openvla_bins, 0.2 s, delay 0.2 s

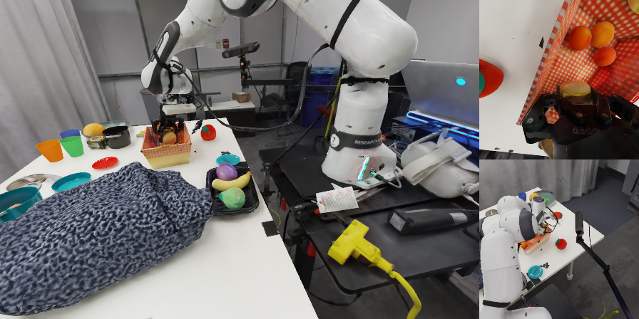R -323 -89 952, -13 89 43, -70 22 -68, 69. Camera 418, -3 -88 -48

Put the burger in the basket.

127 132 130 128 128 128 81
